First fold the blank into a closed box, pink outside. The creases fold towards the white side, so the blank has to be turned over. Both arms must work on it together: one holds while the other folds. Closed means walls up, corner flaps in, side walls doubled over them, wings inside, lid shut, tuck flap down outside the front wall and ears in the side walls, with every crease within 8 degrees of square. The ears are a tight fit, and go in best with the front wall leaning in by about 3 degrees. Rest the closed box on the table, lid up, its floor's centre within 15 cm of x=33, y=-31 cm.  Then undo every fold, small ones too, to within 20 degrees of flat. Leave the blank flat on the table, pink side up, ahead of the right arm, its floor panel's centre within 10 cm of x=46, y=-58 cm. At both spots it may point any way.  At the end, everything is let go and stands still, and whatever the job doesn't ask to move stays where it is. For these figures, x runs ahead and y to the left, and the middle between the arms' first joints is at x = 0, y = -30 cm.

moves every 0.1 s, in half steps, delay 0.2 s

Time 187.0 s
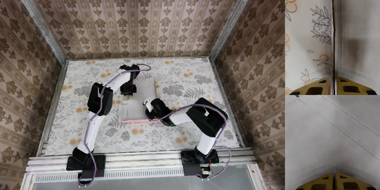C560 R507735357447568551570500571000 L477735383493600498600507504002

R521542478487500488500
R522542477485500486500
R522542477485500486500
R522542477485500486500
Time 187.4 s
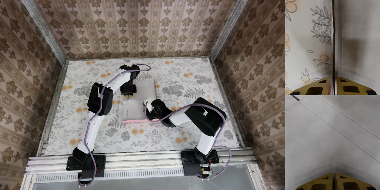C560 R506736358446565553570500571000 L477735383493600498600507504002

R522542477485500486500
R522542477485500486500
R522542477485500486500
R522542477485500486500 L500496497
R522542477485500486500 L498494496502500501500
R522542477485500486500 L498490496
R524542475485500486500 L498486496
R524542475485500486500 L499480494504500501500
R524542475485500486500 L499476492
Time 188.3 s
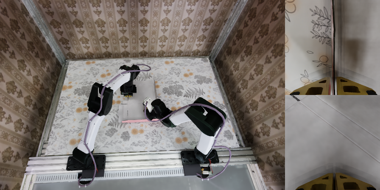C560 R506736358446565553570500571000 L477735383493600498600507504002

R524542475485500486500 L499472492
R524542475485500486500 L498470489504500501500
R524542475485500486500 L498466486
R522542477485500486500 L499464484506500502500
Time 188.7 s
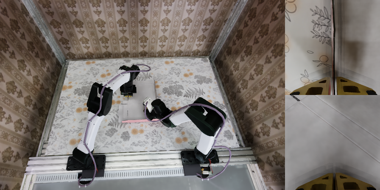C560 R506736358446565553570500571000 L477735383494600499600506505002

R524542475485500486500 L499460482
R524542475485500486500 L500458480505500504500
R525542477484500485500 L501456478
R525542477484500485500 L502454477
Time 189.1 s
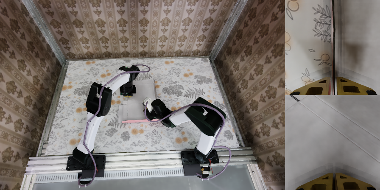C560 R506736358446565553570500572000 L476735383494600501600506505002

R525542477484502485500 L504452475
R526542479484502485500 L505452474
R526542479485502484500 L505450471
R526542479485502484500 L507450470503504500500
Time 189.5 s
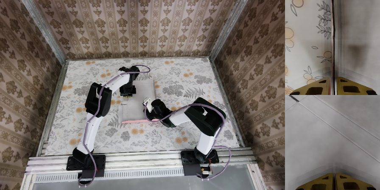C560 R506736357445565552569501572000 L476735382492600502599507507002

R527540481486502485500 L509450469503506500500
R527540481486502485500 L511448468503506500500
R527540481486502485500 L511450468503508500500
R528542479485502484500 L511450466503508500500
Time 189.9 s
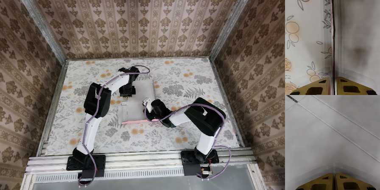C560 R506736357445565552569501572000 L475734381491600504599508509002

R530542480485502484500 L512452464501510498500
R529542482485502484500 L513452462501510498500
R529542482485504484500 L515454464498510499500
R529540482486504485500 L514454465496510499500
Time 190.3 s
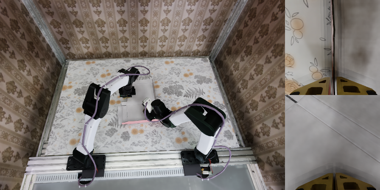C560 R505736357444565552569501573000 L475734381491599507599508510002

R530540483486504485500 L515456466494512498500
R530540483486504485500 L515456466494512498500
R530542483485504484500 L515458466494512498500
R530542483485504484500 L515458466494512498500
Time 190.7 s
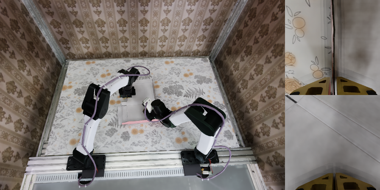C560 R505736357444565552569501573000 L475733380491599508599508510002

R530542483485504484500 L515460466494510498500
R530540483486504485500 L515470471494510498500
R529540482486504485500 L511486478494508498500
R529540482485502484500 L508498493497506498500
